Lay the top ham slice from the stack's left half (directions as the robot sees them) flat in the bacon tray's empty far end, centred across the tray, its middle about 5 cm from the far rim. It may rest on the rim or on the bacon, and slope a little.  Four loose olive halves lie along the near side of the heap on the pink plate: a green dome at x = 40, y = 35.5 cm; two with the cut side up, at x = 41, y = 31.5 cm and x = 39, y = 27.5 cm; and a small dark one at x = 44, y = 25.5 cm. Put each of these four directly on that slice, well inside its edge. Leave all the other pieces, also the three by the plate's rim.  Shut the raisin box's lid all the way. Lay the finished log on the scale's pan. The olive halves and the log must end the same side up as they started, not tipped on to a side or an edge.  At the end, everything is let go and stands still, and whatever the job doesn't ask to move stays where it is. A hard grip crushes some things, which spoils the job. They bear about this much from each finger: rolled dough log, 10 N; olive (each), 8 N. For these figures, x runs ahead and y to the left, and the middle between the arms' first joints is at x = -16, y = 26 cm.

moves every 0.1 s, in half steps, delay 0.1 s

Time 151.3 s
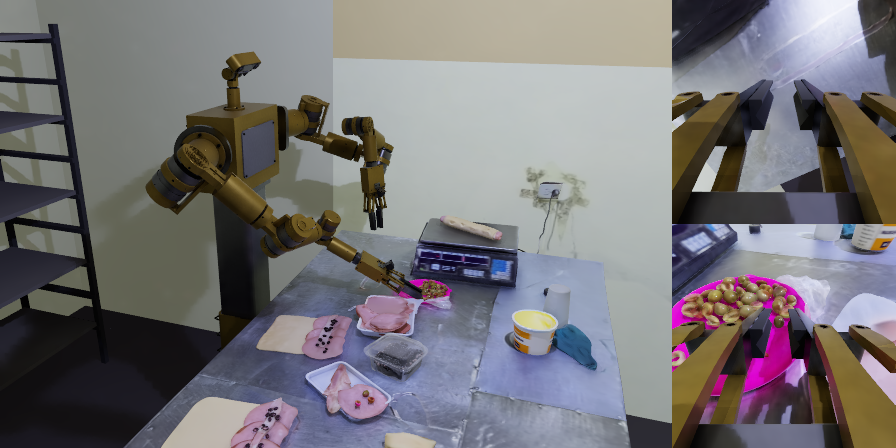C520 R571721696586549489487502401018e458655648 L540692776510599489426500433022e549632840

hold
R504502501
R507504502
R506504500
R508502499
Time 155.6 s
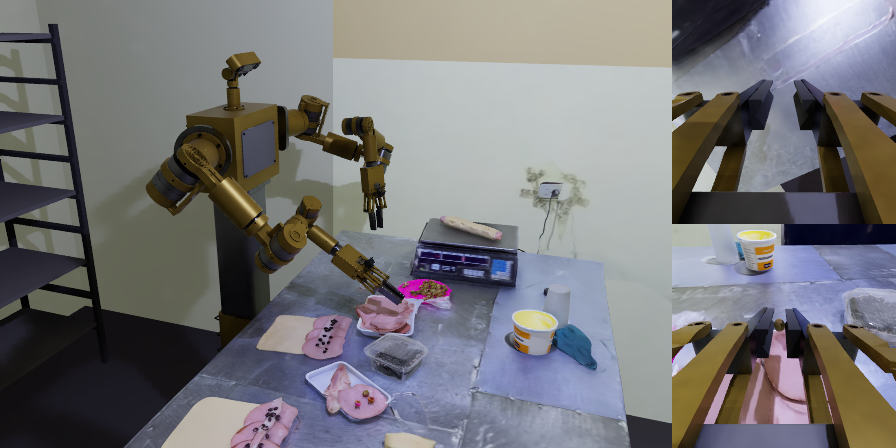C520 R548701646577548458452500412012e457656622 L540692776510599489426500433022e549632840

R450500384500524500500e473510450
R449500382498524501500e473510448
R447504383498524501500
R450504384500524500500
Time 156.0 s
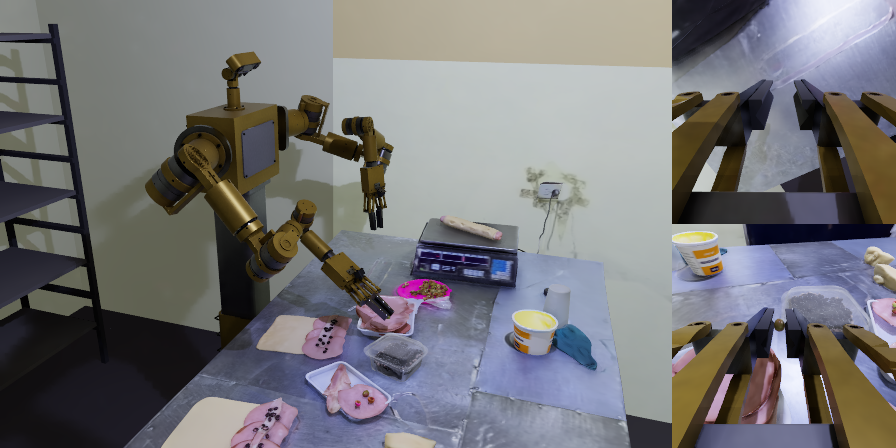C520 R537701622568548444437500423012e452657611 L540692776510599489426500433022e549632840

R449506382498524501500
R448506380498526501500
R447508383498526501500
R447510383498526501500
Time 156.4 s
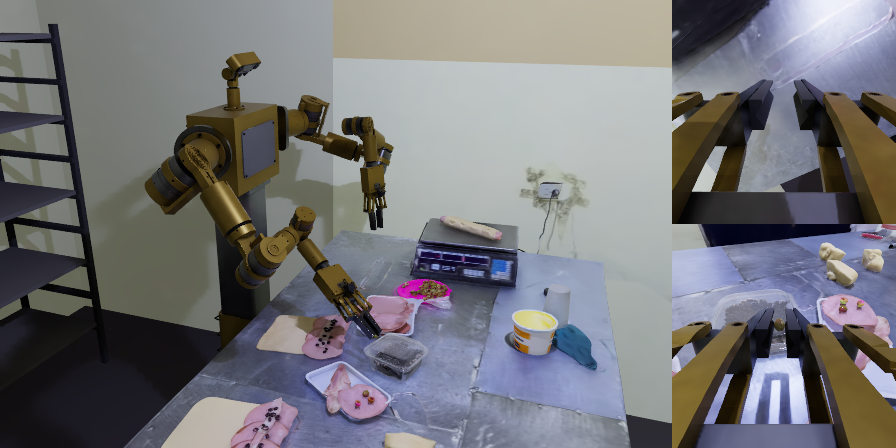C520 R526702598556548433424499436012e447656600 L540692776510599489426500433022e549632840

R447514383498524501500
R447516383500524500500
R451520394498522501500
R458520407498518501500
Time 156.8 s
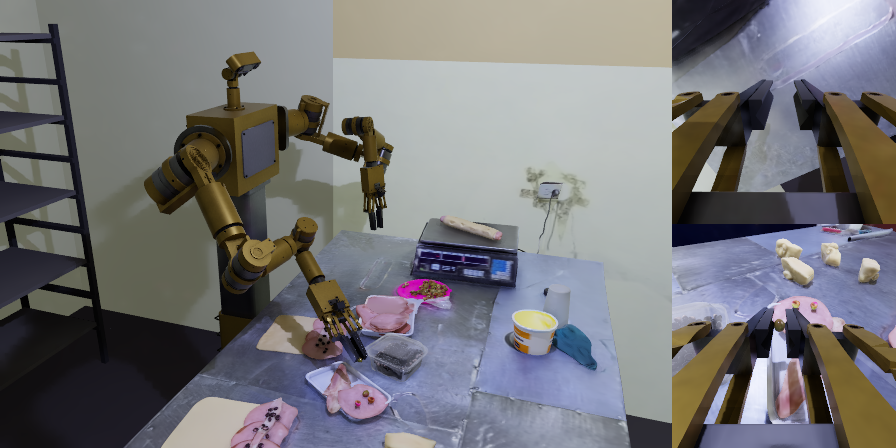C520 R516705574543548424413499450012e440654590 L540692776510599489426500433022e549632840

R467518431500514500500e485482469
R475512449498510501500e493484479
R491502476
R497500492
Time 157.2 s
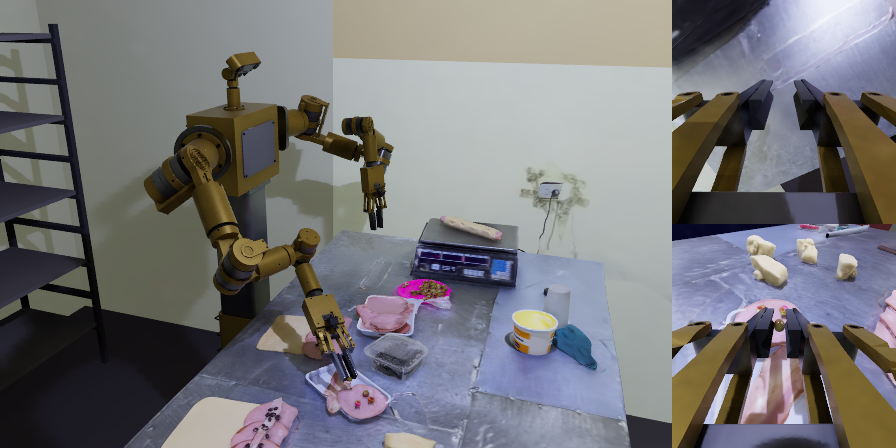C520 R510709561536548420409498458012e437652584 L540692776510599489426500433022e549632840

hold
hold
R502510489502502499500
R503520478
R503516478502500499500
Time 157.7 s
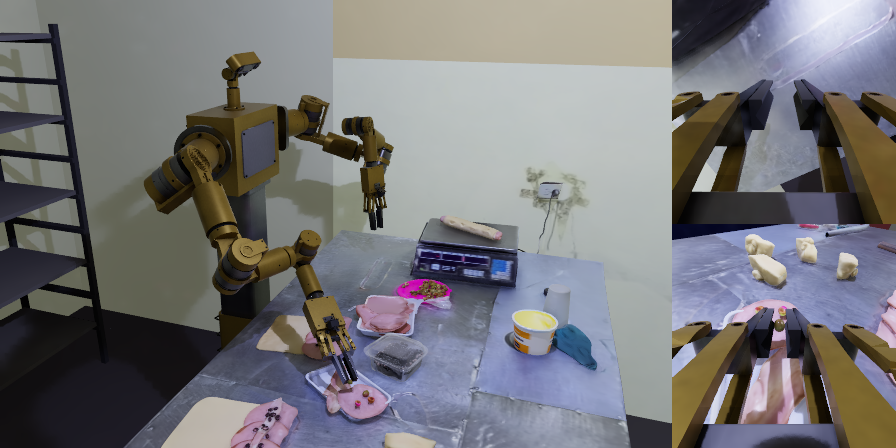C520 R510710560536548420409498458012e436651584 L540692776510599489426500433022e549632840

R502516482
R501512485
R500508489
R501508491
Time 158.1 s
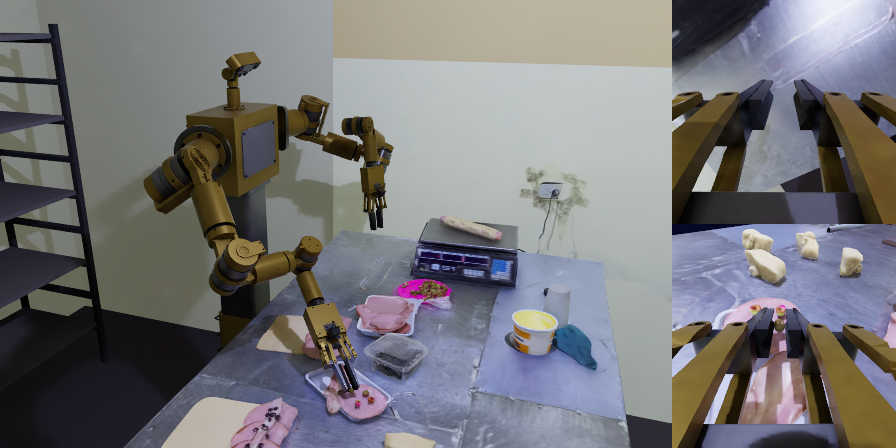C520 R511713556536549420409499458012e435651582 L540692776510599489426500433022e549632840

R504508492
R503508490
R504508492
R501506496
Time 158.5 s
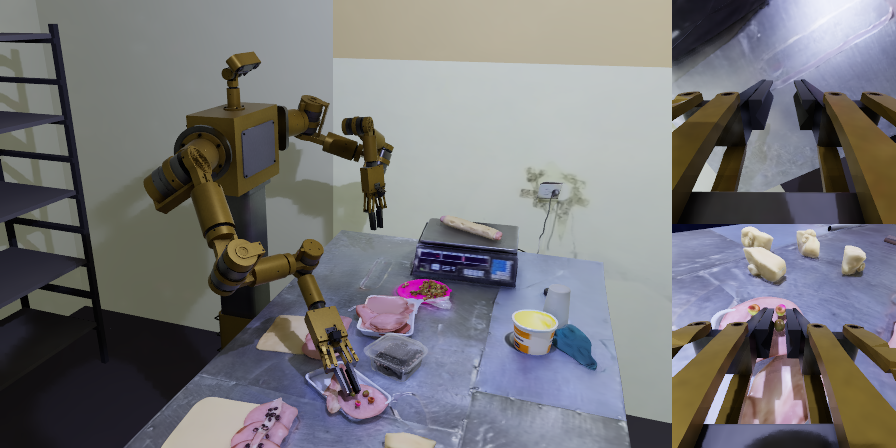C520 R512715555536549420409499458012e434651582 L540692776510599489426500433022e549632840

hold
hold
hold
R500500500502502499508
R500500500500502500508
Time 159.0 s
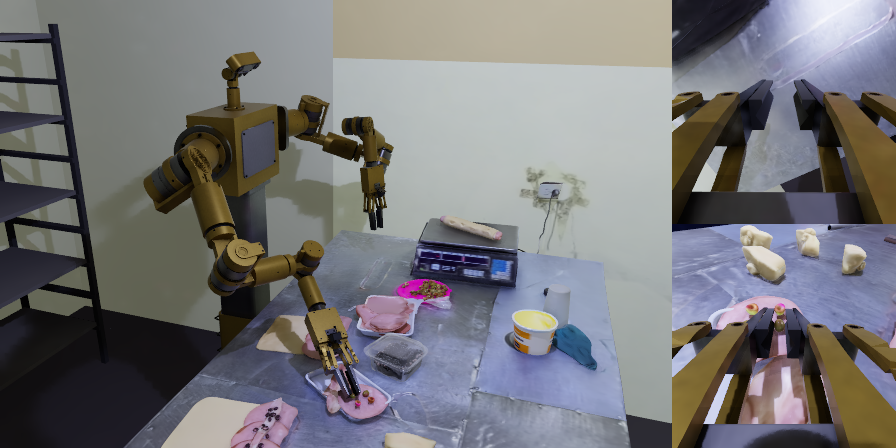C520 R512716554536549420409499458013e434651582 L540692776510599489426500433022e549632840

R500500500500500500506
hold
hold
hold
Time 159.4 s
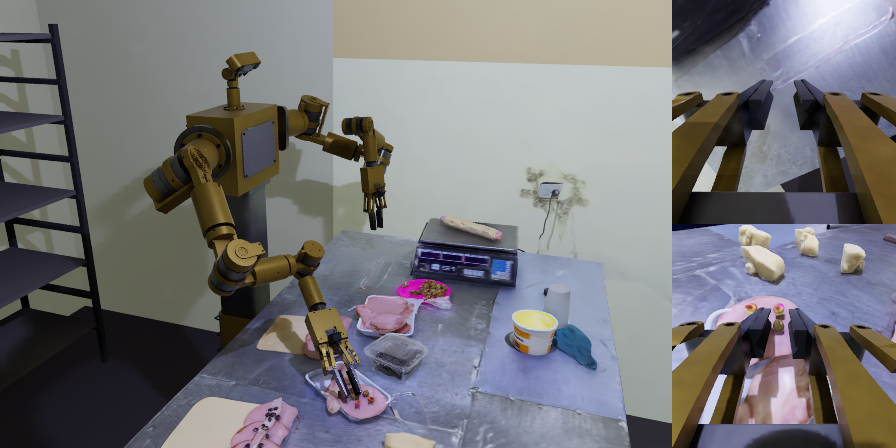C520 R512716554535549420409499459019e434651582 L540692776510599489426500433022e549632840

R496488508
R493478515
R494474519
R494474519
R498486511
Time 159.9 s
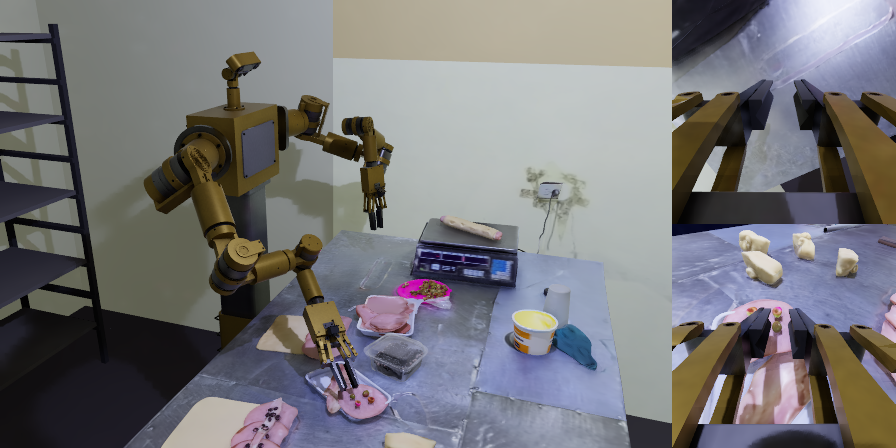C520 R510711557535549420409499459019e435651582 L540692776510599489426500433022e549632840

R501496504
hold
hold
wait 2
R498488507500500500540 L489502483497504499478
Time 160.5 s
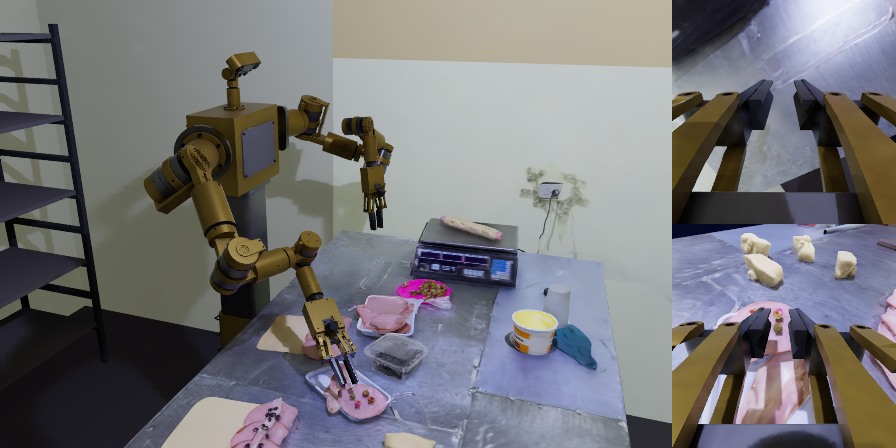C520 R510710557535549420409499459019e435650582 L540692776510599489426500433022e549632840

R494474513500500500540 L478504468495510498478
R494460519499500498540 L461504444492518496489
R491450522499500498530 L447506423487524494500
R491444529500500500518 L435508409485528493500e471536436
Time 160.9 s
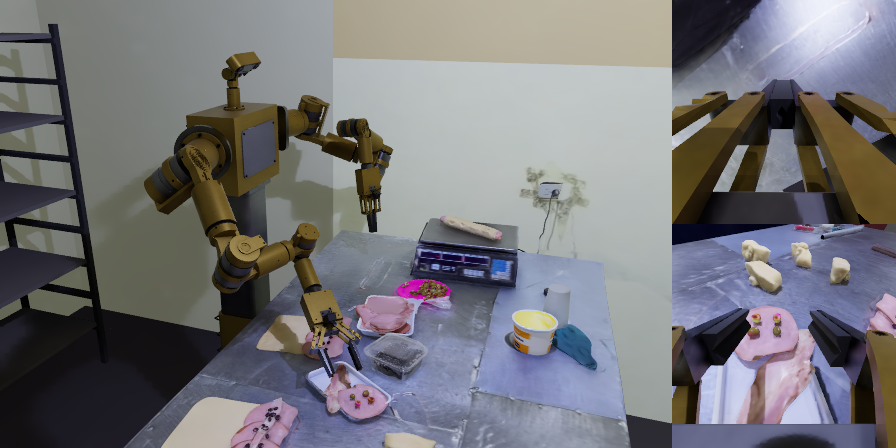C520 R508704560535549420409499460068e437649582 L535692767511598483420499440000e547634834

R492440531500500500507 L428508401485530493500e464540430
R497450527e527472499 L418510396483532493500
R499464520e525470498 L420510397485534493500
R501476508 L422512401485532493500
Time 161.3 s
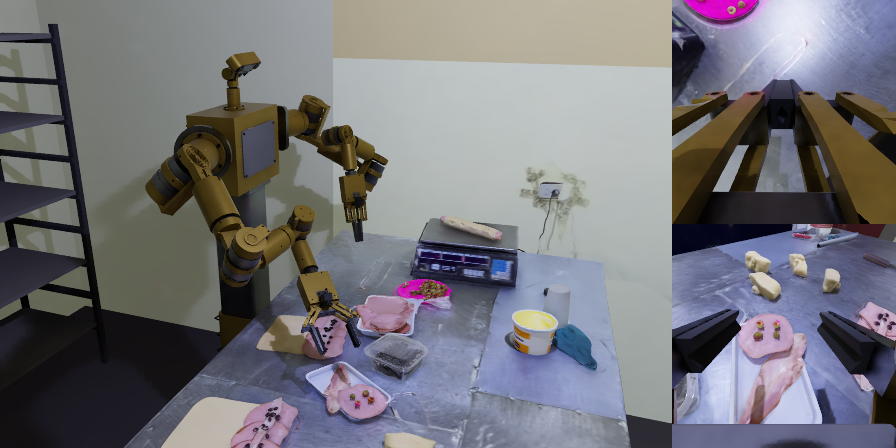C520 R505694566534549420409498460080e442645583 L520694745512594468408498460000e541640822

R503492503 L422512403485530493500e455536450
L417514406485530495500e451538452
L409518405484528497500
Re508480493 L412518409487524498500
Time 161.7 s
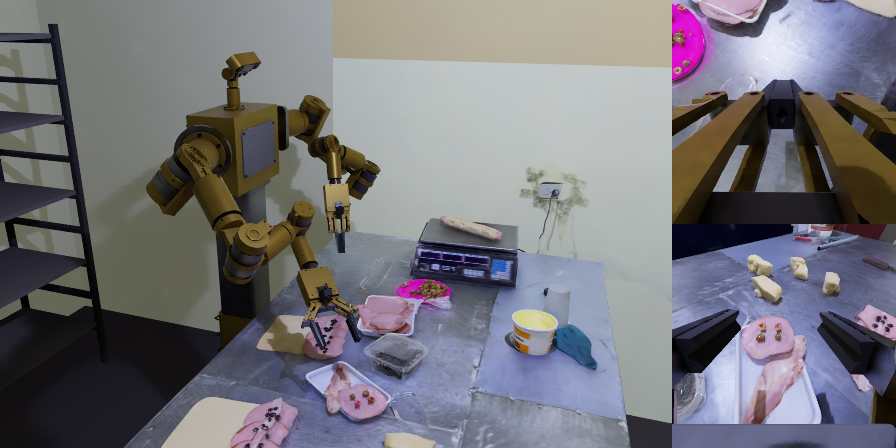C520 R506692567535549420409498459080e444643583 L504696723508589454402499482000e533646811

Re510476492 L414520414490522502500
R504494499 L413518412490522502500
L414520414487520500500e448522461
L410522416487522500500e448522463
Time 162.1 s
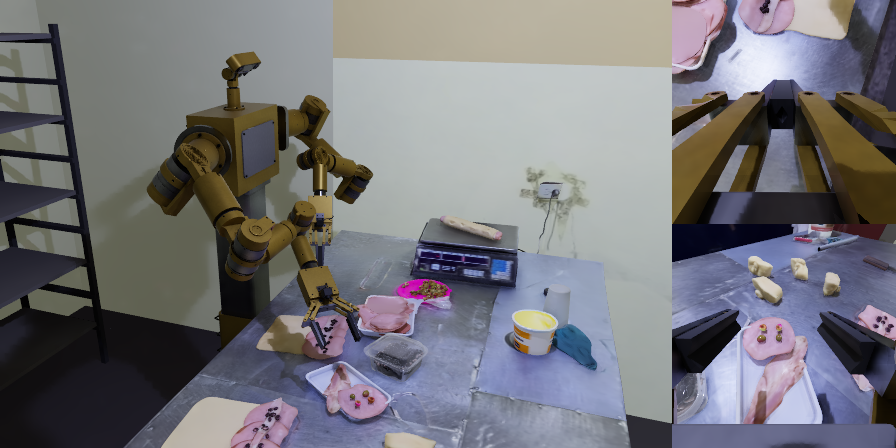C520 R506691567535548420409499459080e445641582 L486699703500584446400499499000e524648803

L405524419490522502500
Re510476492 L410522416489520500500
Re511474494 L408522416487520500500
R503494497 L422524426490518502500
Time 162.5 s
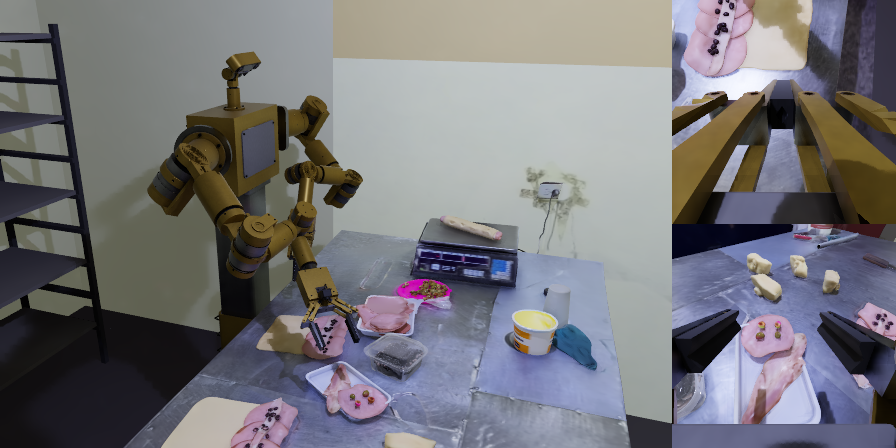C520 R505692567535549420409499459080e446640582 L467704685490578439401500515000e514651795

L437530438492516501500e472488470
L451532447496508499500e471486468
L467534455
Re511478494 L465534455
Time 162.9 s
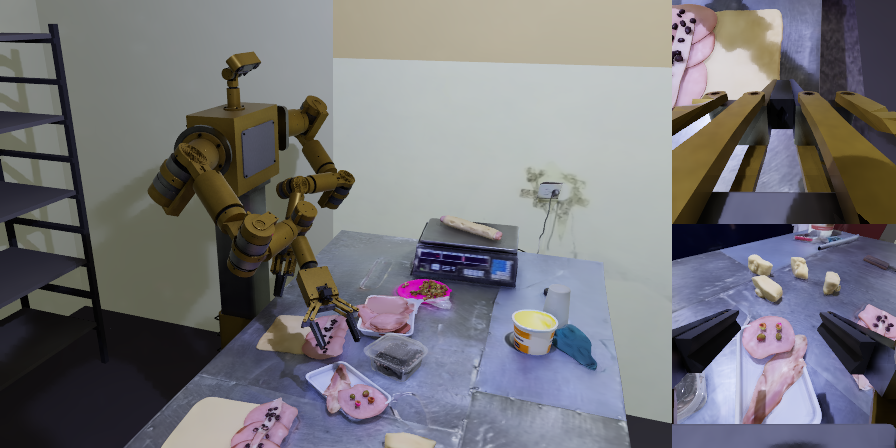C520 R506692567535549420409499459080e447638582 L455711672484575436403500524000e507650789

Re511476496 L467538457
R504494499 L470532464
L476528468e498444458
L486516484e514446467
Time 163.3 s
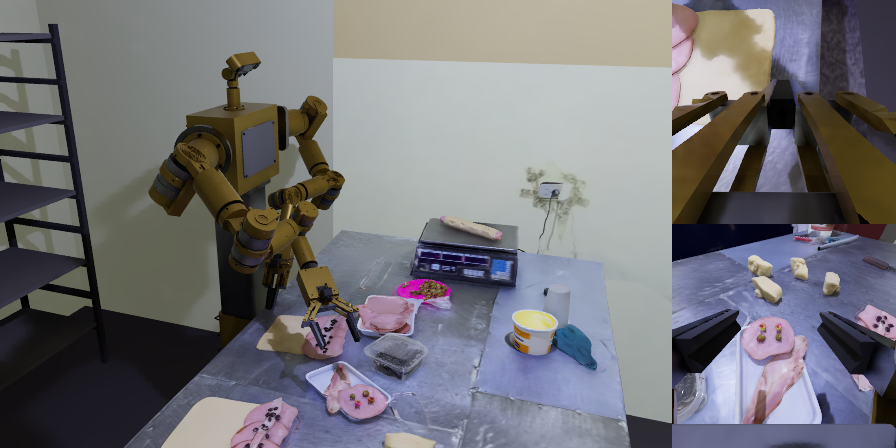C520 R506691567535548420409499459080e448636582 L447718663483575436403498524000e499648783

L518498491499502492500
hold
Le497508503
Le494514506
